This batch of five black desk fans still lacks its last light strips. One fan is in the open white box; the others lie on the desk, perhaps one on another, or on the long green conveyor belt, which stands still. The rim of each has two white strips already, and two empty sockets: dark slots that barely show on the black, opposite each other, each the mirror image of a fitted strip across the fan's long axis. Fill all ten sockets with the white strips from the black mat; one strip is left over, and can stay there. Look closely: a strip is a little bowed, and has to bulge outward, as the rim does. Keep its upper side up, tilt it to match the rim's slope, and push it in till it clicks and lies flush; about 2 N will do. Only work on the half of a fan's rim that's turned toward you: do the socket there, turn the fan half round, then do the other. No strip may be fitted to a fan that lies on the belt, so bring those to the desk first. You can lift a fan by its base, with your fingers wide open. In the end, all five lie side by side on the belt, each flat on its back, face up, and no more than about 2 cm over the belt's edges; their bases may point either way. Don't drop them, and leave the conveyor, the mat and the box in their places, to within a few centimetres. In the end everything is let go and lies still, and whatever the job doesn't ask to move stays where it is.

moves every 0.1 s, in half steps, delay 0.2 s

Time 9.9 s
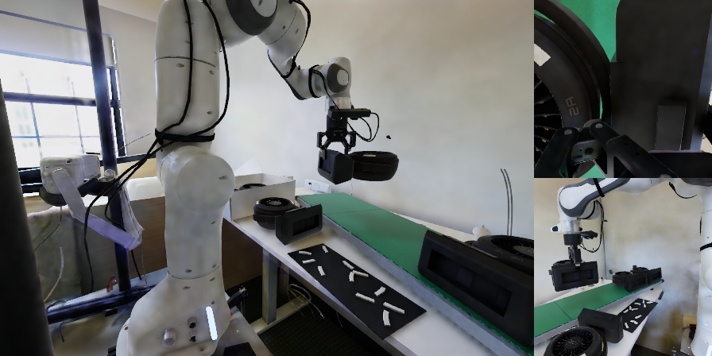C511 R566522456504600501401504489078e478440371

R548548531501482497490
R547552529503484496490
R547556529503486496490
R546562527503486496490
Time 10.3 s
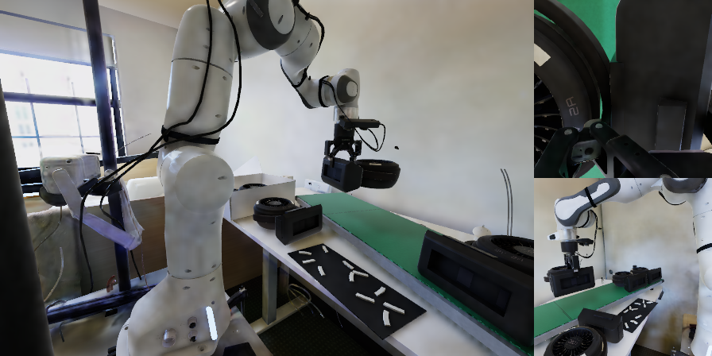C511 R571531458502600500402502481078e486443375

R545566526503488494490
R539570522503490494490
R533572519503492494490
R524564515502492495490
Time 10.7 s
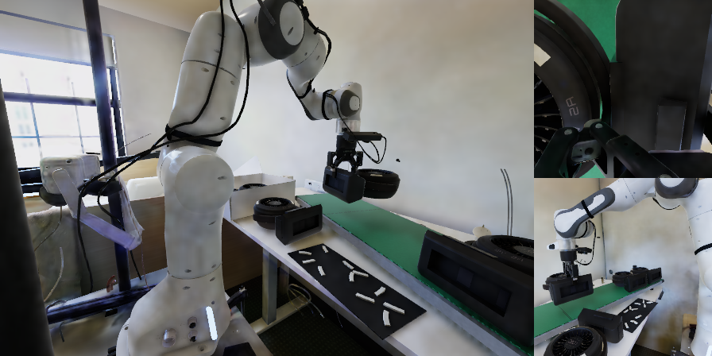C511 R575542460501600501402501478078e491446378

R519558510502492495490
R513546507502494495490
R512536505503494496490
R509526504503494496490
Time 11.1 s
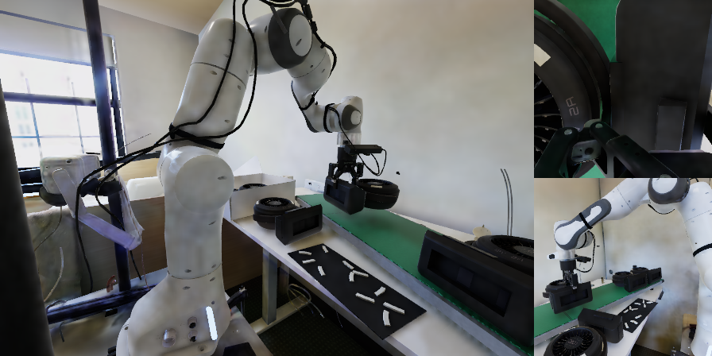C511 R576553461501600500403501477078e495449381

R510520502503494496490
R510518502503494496490
R508516502501494497490
R507516501501494497490
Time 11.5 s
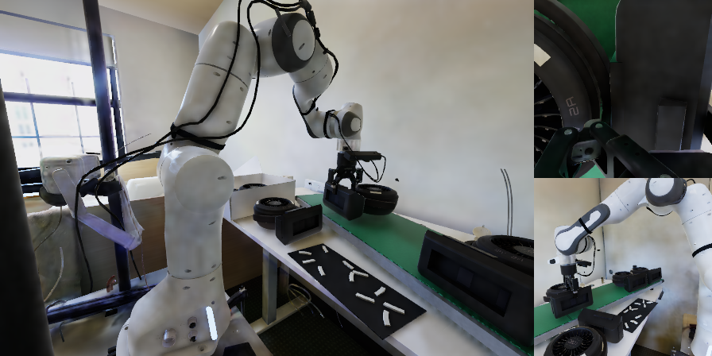C511 R576557461499600500403500477078e496450382

R504516500501494497490
R504518498503494496490
R501518497503494496490
R504512498503494496490
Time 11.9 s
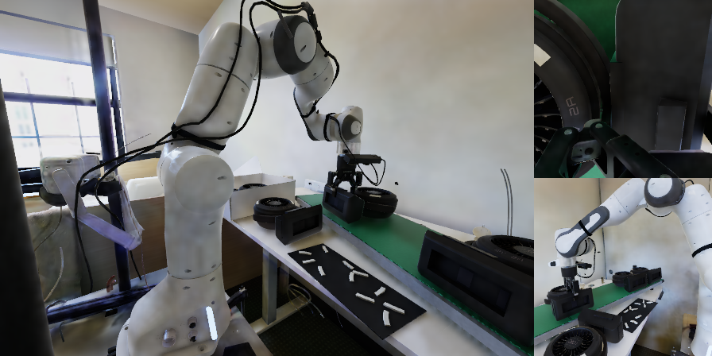C511 R575560460498600499403498477078e497451382

R503510496501494497490
R503510496501494497490
R503510496501494497490
R503510496501494497490
R503510496501494497490
R503510496501494497490
R501508497
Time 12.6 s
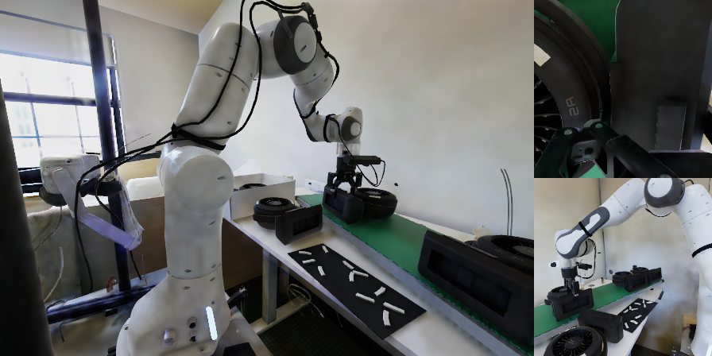C511 R575561460499600500403499476078e497451382

R501506497
R500506500
R498504501
R499504503
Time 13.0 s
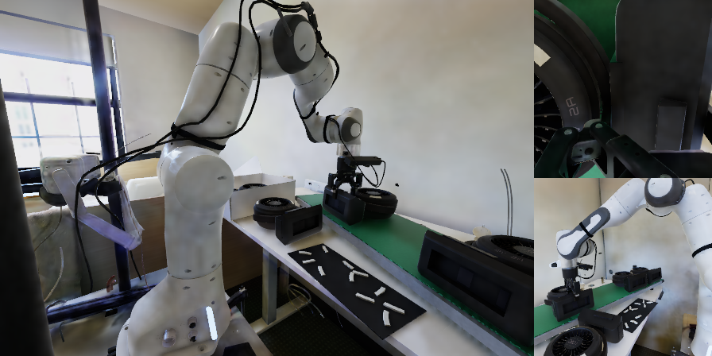C511 R576561460500600500403500475078e497451382

R499504503
R499504503
R499504503
R498504501500500500514
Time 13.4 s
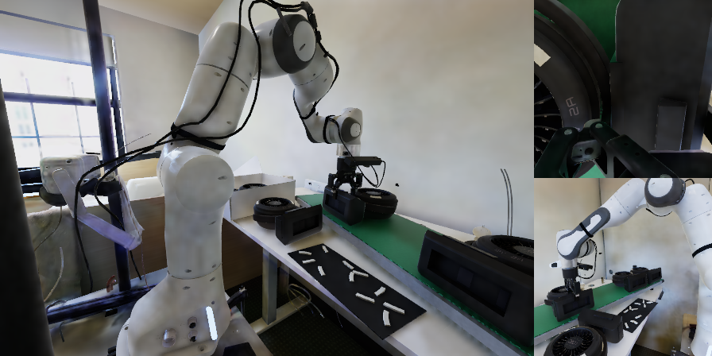C511 R576561460500600500403500475078e497451382

R499504498500500500507
R499492498500500500507
R497480499
R496452500500504500500
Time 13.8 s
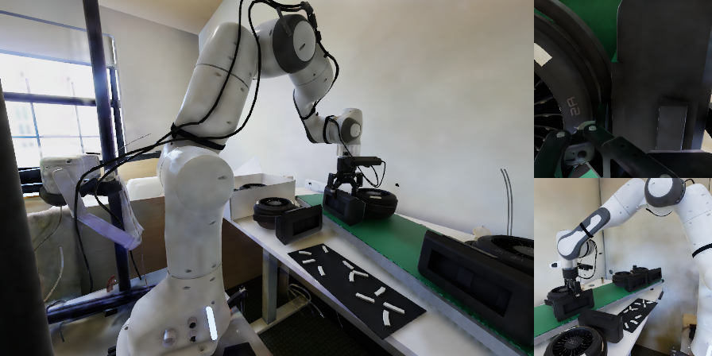C511 R576561459500600500403500474085e496450382

R494428501
R480410501499522503500
R466400504497538504500
R435414505498566505500
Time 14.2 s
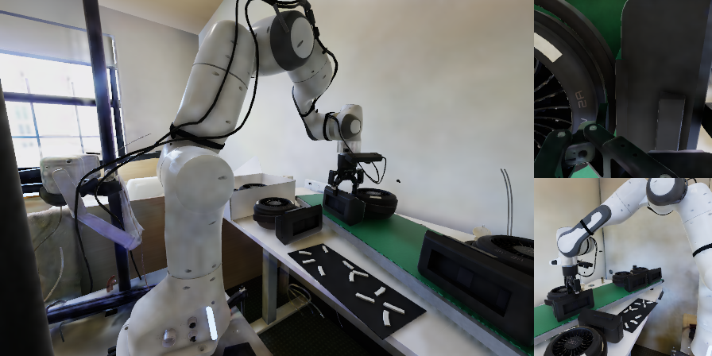C511 R577555459502600501403502475085e494449380

R410430505501586506500
R378458488501602506500
R356480468499608507500
R339494441499604507500
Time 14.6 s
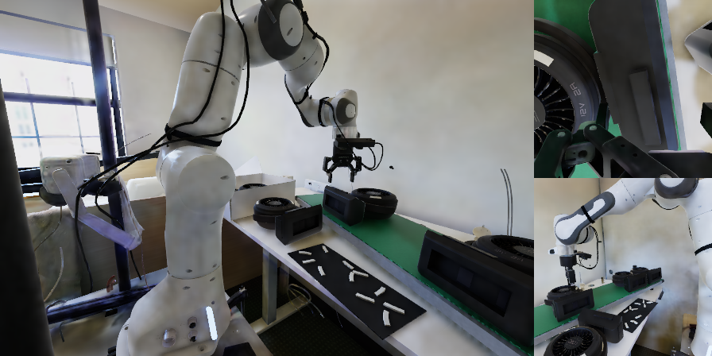C511 R568544461503600501401502510085e486444377

R335500425500600504500
R340506413501590502500
R345510408503582501500
R368520419502566499500
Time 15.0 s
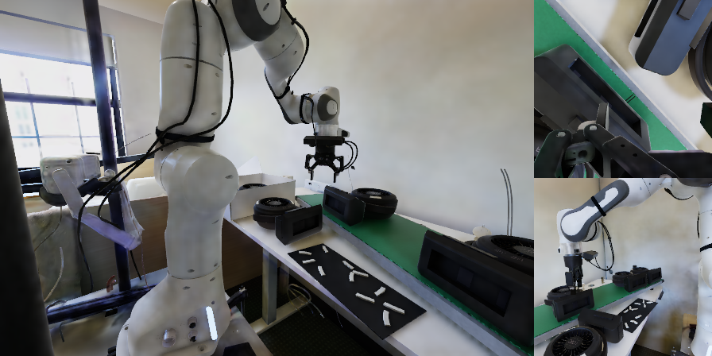C511 R547544454500600499417501555085e473439370

R388528431502554499500
R422534451502538499500
R447538469503526501500
R469526485501518502500
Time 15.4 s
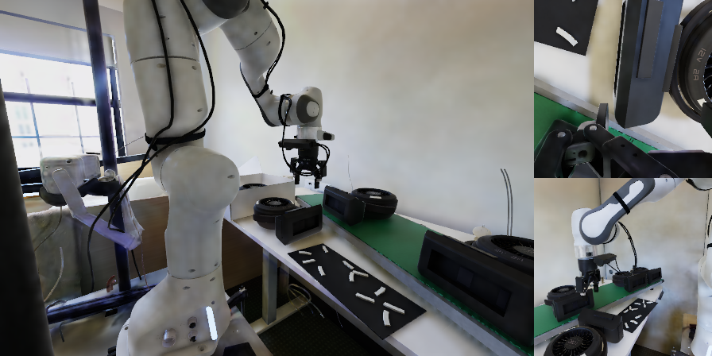C511 R532548444501600499434501575085e461436361

R479514495501512502500
R484504504501510502500
R487498505501510502500
R487496505501508502500
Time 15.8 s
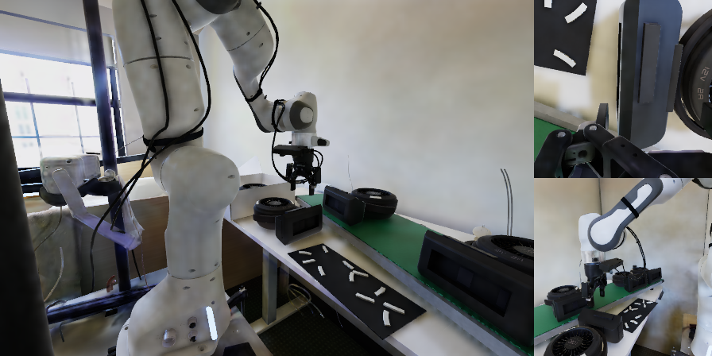C511 R529552441501600500437501578085e458435359

R487496505502508504500
R488496504501506502500
R491496500
R496498497
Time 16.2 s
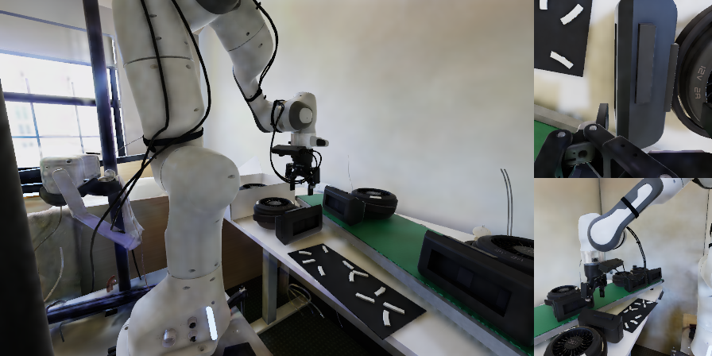C511 R528551442501600500439500579085e458435359

R497498495
R502500495
R502500495
hold
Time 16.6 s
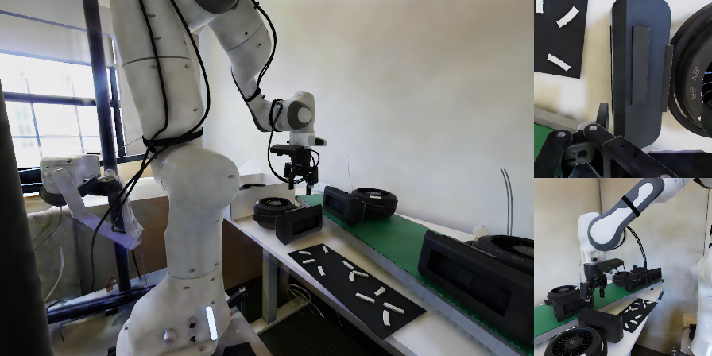C511 R528551442501600501440500580085e458435359

hold
hold
hold
hold
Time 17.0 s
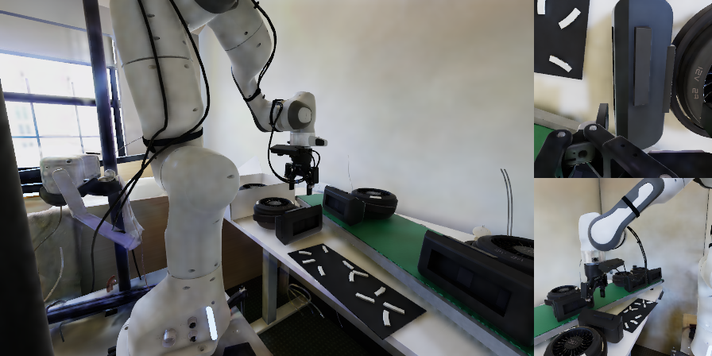C511 R528551442501600500440500580085e457435359

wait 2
R501512502
R501526502
R501548502
R503566505
R506580508
R509584509
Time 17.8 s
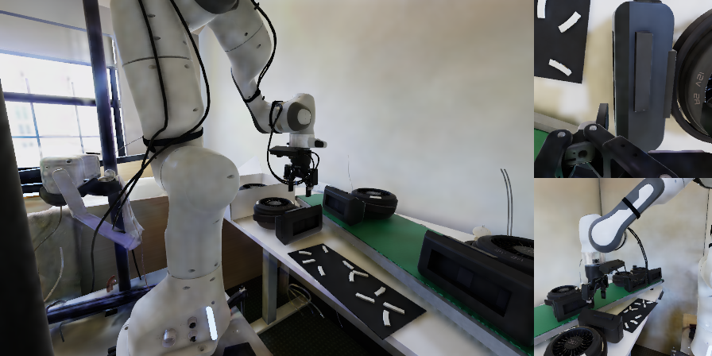C511 R527555441500600500440500580085e459435360

R509580509
R509572509
R511560508
R511550508
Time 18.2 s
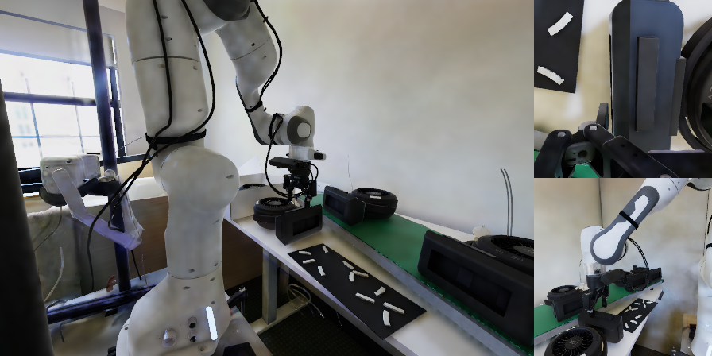C511 R526565441499600500440499580085e463436363

R511540508
R510534506
R510530506
R510528506
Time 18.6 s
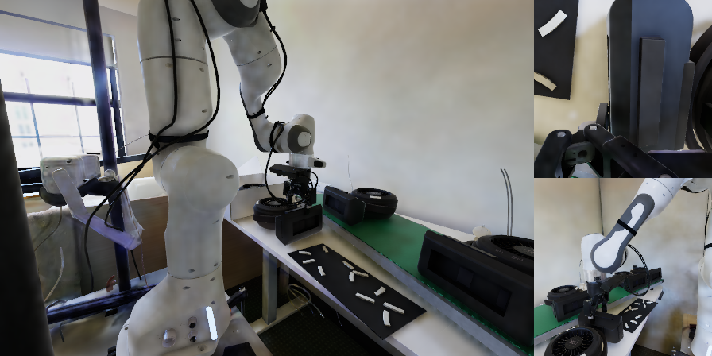C511 R526570442498600500440499580085e467437366

R509526504
R509524504
R509520504
R509518504
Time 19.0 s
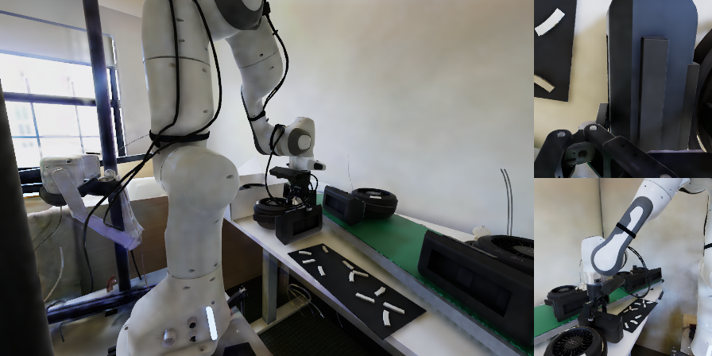C511 R526572442498600500440499580085e468437367

R509516504
R509514504
R506512503
R504510503
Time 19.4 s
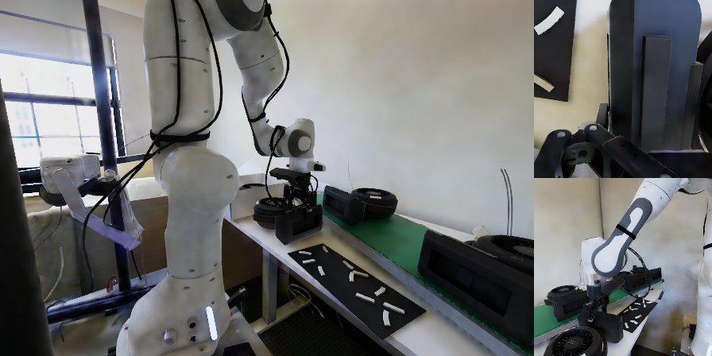C511 R527573442500600500440500580085e469437368

R501504502
hold
hold
hold
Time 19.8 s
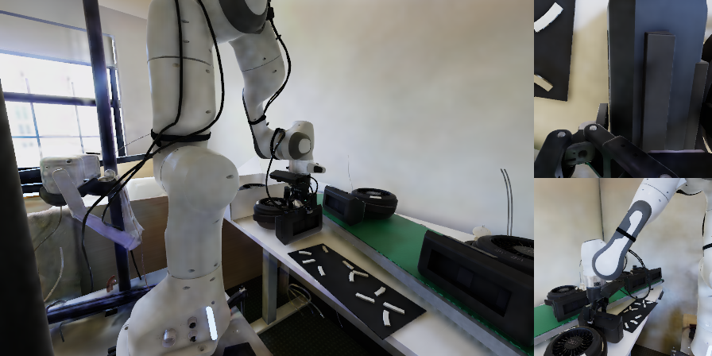C511 R528575442500600500440500580085e470437369

hold
R500498500498500501479
R500498500498500501479
R500498500498500501483
R499498503499500503486
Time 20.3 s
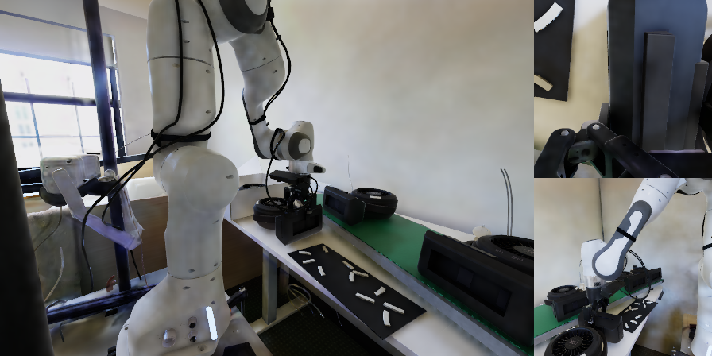C511 R528574442501600500440501580078e470437369

R499498503499500503486
R499498503499500503486
hold
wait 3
R501486506502500499490
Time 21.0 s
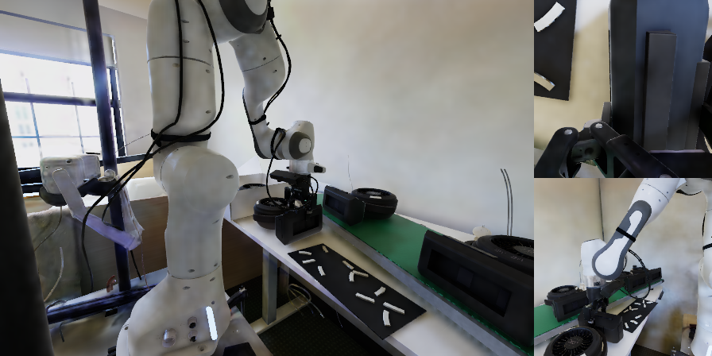C511 R528574442500600499440501580078e470437369

R504474507
R506458511505502497490
R508442514507506496490
R505438513507520496490
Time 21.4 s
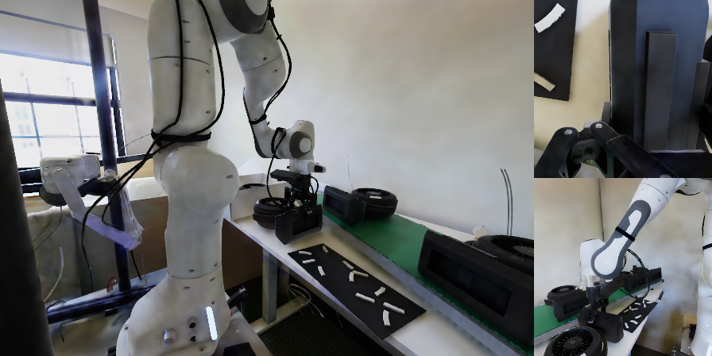C511 R528574442500600499440501580078e470437368

R499438507506534494490
R485446506506558494490
R472454503506576494490
R451464501507590496490
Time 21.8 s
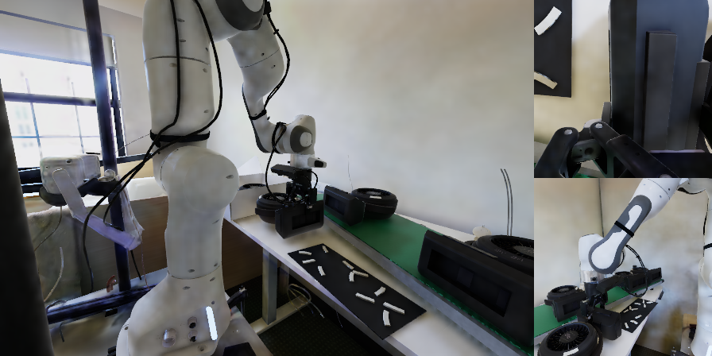C511 R528568444500600500452500588078e467437367

R436472495507598496490
R428480489506592494490
R427482487506584494490
R441490484505564493490
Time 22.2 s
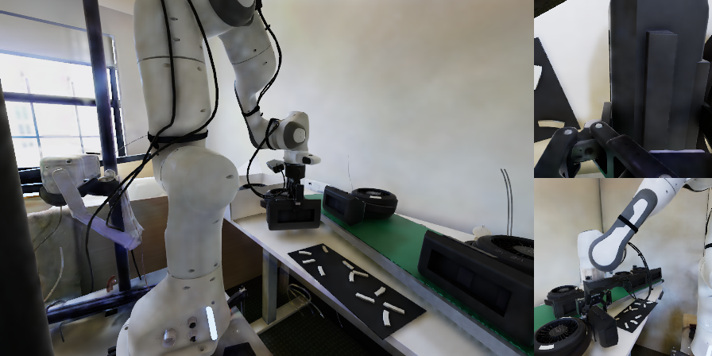C511 R520567446499600500496500600078e463436365

R456496485505548493490
R477502487507530492490
R494508492508518494490
R502510495508510494490
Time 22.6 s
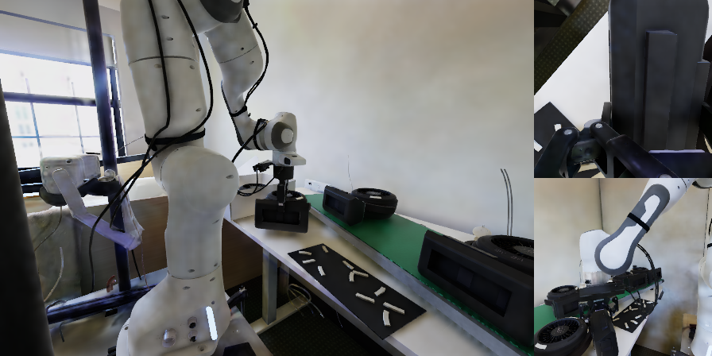C511 R511568444499600498523502597078e458436363

R505512497508508494490
R504512500508506494490
R505510502506504494490
R505510502506504494490
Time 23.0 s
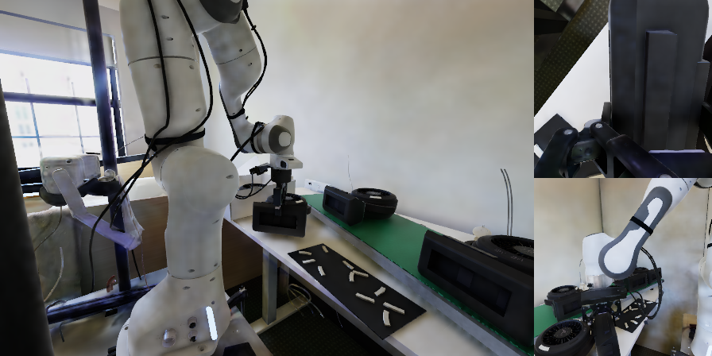C511 R510571442499600498526502596078e458436363

R507508501506502494490
R506508499506502494490
R506508494506502494490
R504508491504502495490
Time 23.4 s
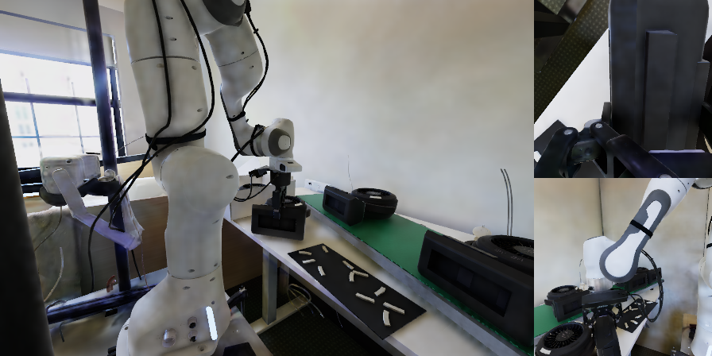C511 R509573442498600498527503596078e459436364

R501512486
R501510486
R502510487
R502510487
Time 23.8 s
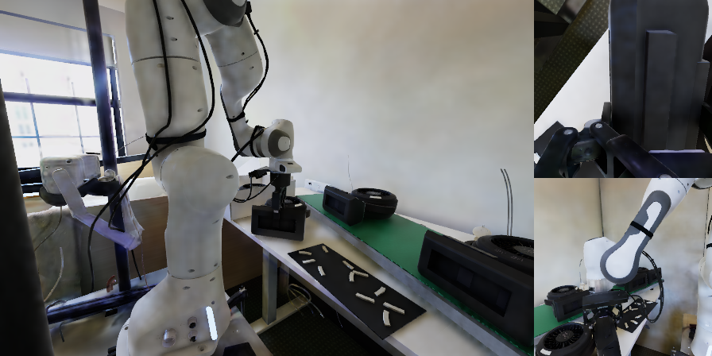C511 R509574442499600498527502596078e459436364

R502510487
R502510487
R502508487
R502508487
R501504488
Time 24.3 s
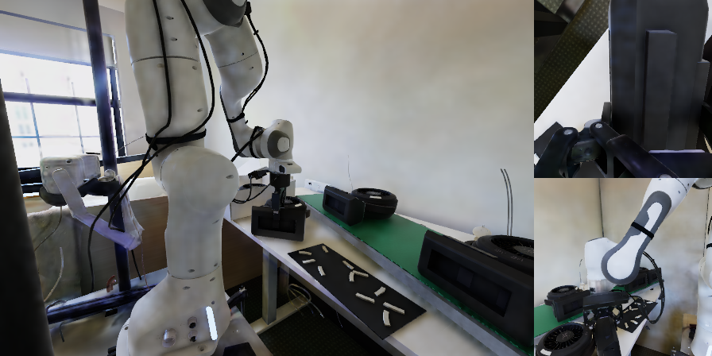C511 R509574442499600499526501596078e459436364

R501504488
R502502490
R502502490
R500502496500502500514
R498502501500502500507
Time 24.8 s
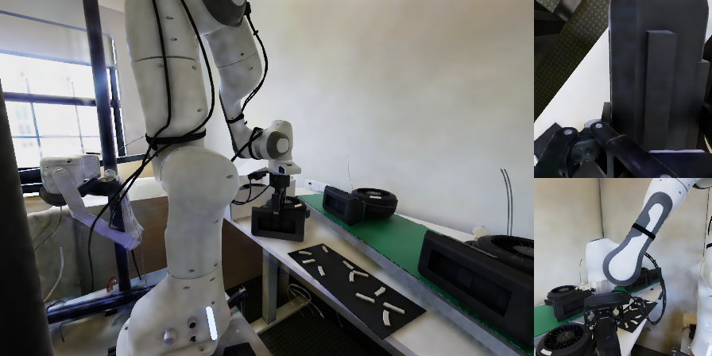C511 R509574442500600500527500596078e459436364

R498490501500502500507
R499476507
R501448506500496500500
R504424503
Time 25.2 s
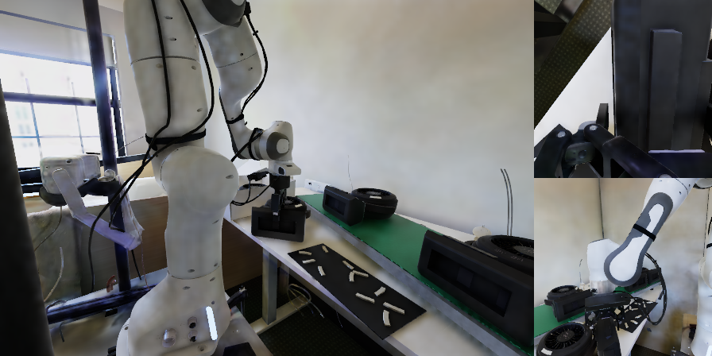C511 R509575441500600500529500596085e458436363

R519402490500482500500
R536390478500468500500
R562402451501446502460
R580420433501432502460
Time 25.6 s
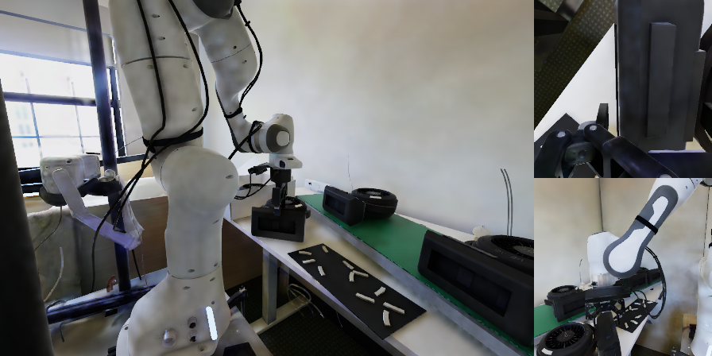C511 R511566438500600499525501597085e453436359

R597446410501418502460
R608468392500410500460
R608488379497406499461
R604500372496406500471
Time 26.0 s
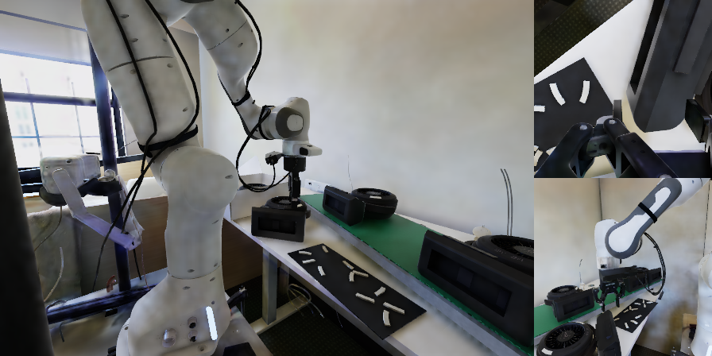C511 R525557426500600501491499600052e449436352

R595516372497406499481
R590528375497408499491
R586552377497410499500
R583570379496412497500
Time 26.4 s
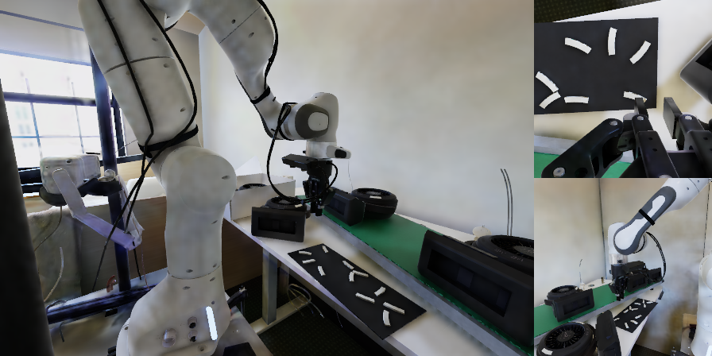C511 R539559405499600501449498586022e452435349

R577584386496416497500
R574590392496420497500
R563590414496434497500
R555588432495446498500
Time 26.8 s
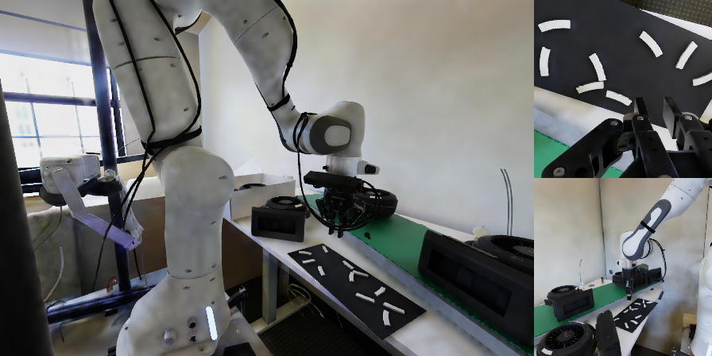C511 R548569387499600502420498560022e460435350

R540578460495462498500
R531570481496474497500
R526552498497484499500
R523538501499488498500
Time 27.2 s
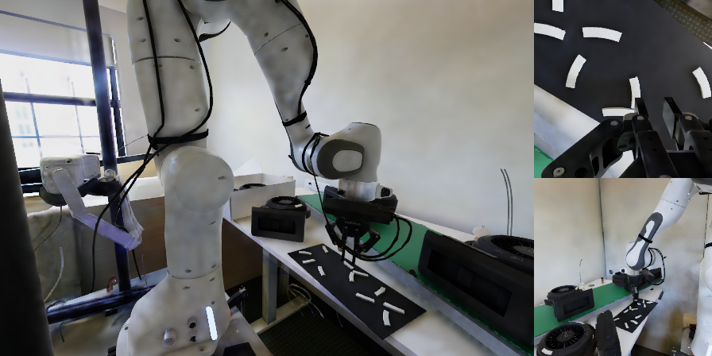C511 R552581378499600501410499544022e471436354

R523522506499490498500
R523508508499490498500
R523502508499490498500
R524498510499492498500
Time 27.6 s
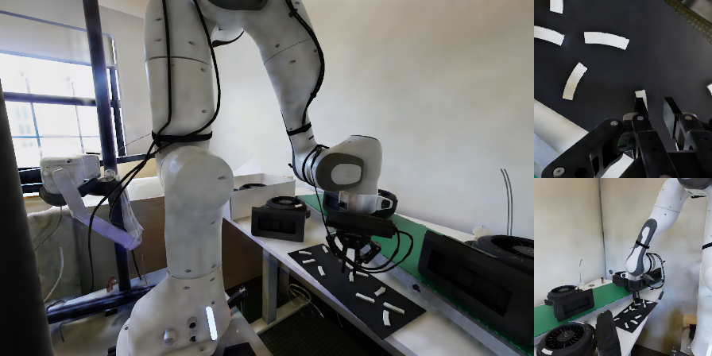C511 R552586377499600500410499543022e476437357

R524498510501492497500
R524498510501492497500
R521498509499492498500
R516500505
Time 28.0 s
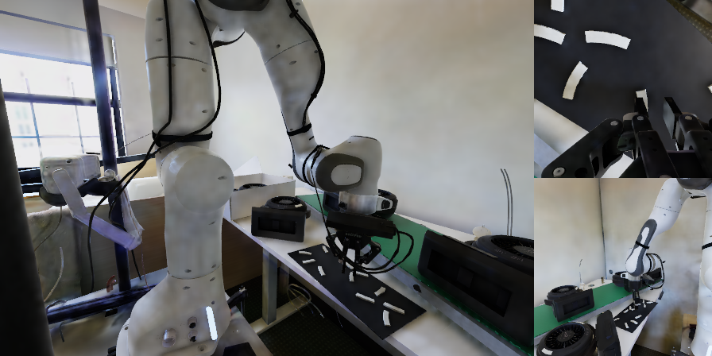C511 R553586378500600501409499541022e477437357

R510502502
R504502498
hold
hold
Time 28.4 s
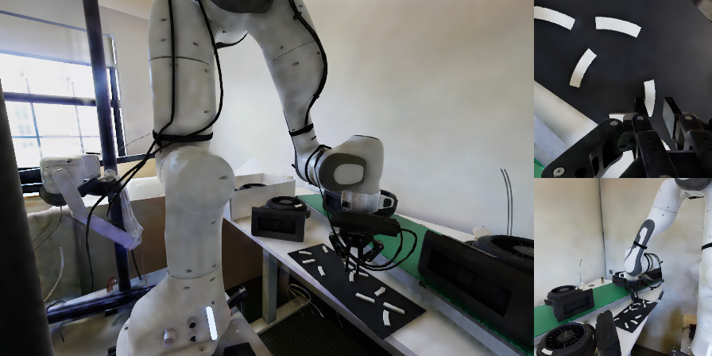C511 R555586378500600500408500539022e478438358

hold
hold
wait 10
R497502499
R497506499
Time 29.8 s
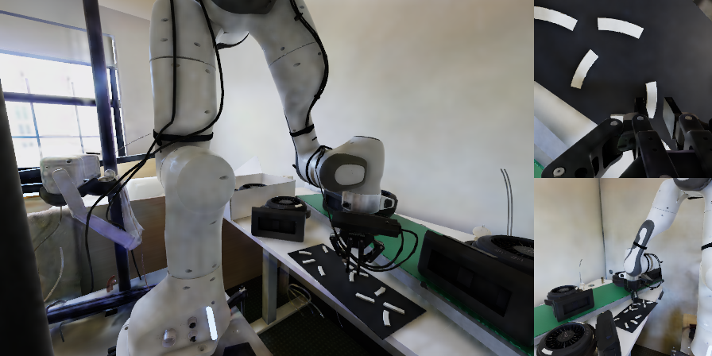C511 R555586378500600500408500539022e478438358

R497512499
R496516500500504500500
R496520500
R497522499
R498524501
R501526502
R504526503
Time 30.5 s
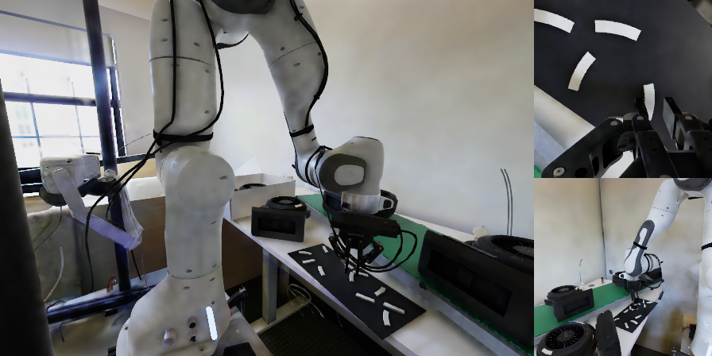C511 R554587378499600499408499539022e478438359

R505526504
R505526504
R505524504
R506522506
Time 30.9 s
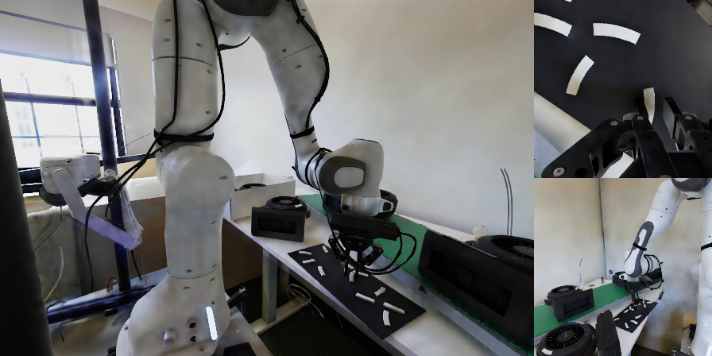C511 R554589378499600499408499539022e479438359

R506520506
R506518506
R506516506
R506514506
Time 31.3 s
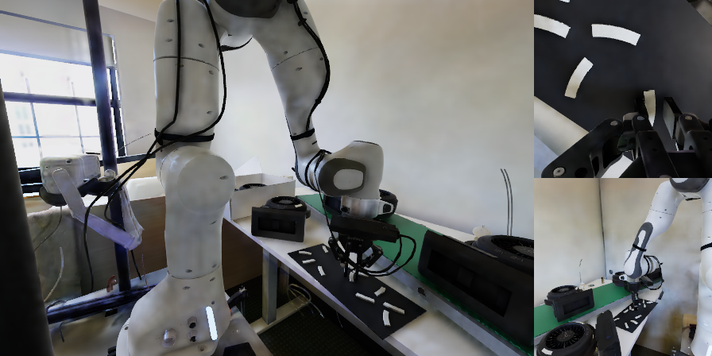C511 R554589377499600499408499540022e481438360

R503514505
R502510504
R501506502
R500500500
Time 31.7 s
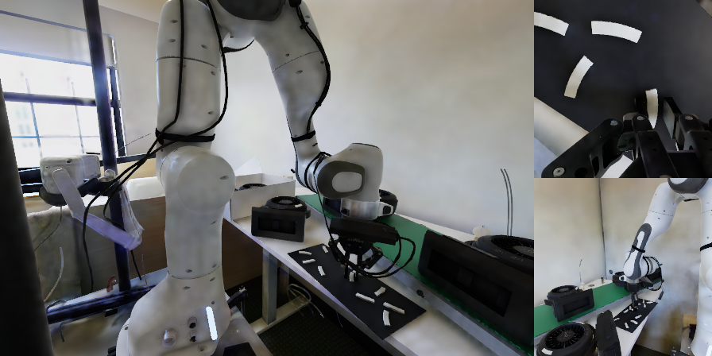C511 R555591378500600500409500540022e481439361

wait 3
R500494500
R500490500
R500482500
R500476500
R501470502
R500466500
R497470499
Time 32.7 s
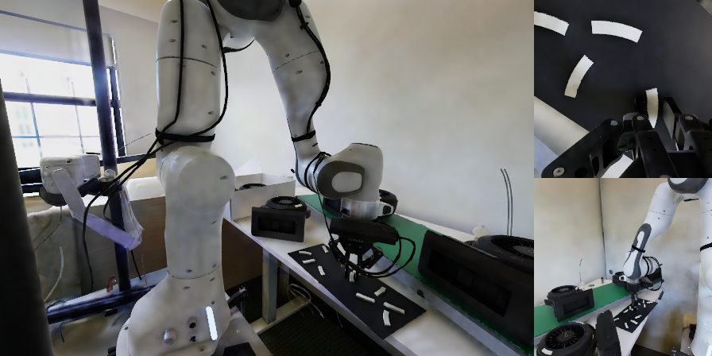C511 R555590378500600500409500540022e481439361

R496474497
R495478496
R495482496
R494482494
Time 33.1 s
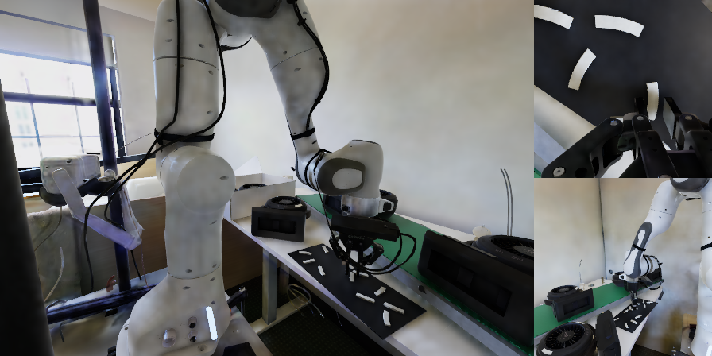C511 R555588379501600501408501540022e480438360

R494484494
R497484495
R500488496
R500492496
